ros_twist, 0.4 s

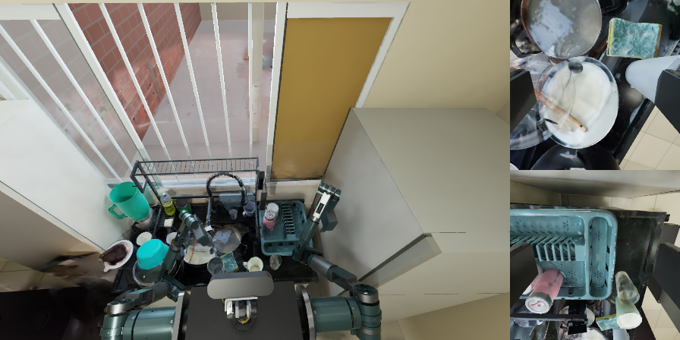R 430 -416 484, 0 2 -100, -100 -1 0, 80. L 423 215 378, 0 -22 -98, -89 -45 10, 80. Camera -73 -21 1544, 65 -4 -76, -6 -100 1

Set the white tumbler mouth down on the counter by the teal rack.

right_twist: {linear: {x: 0.000, y: 0.000, z: 0.000}, angular: {x: 0.00, y: 0.00, z: 0.00}}
right_gripper: {position: 0.080}
left_twist: {linear: {x: -0.098, y: -0.089, z: -0.031}, angular: {x: -0.12, y: -0.04, z: -1.23}}
left_gripper: {position: 0.080}
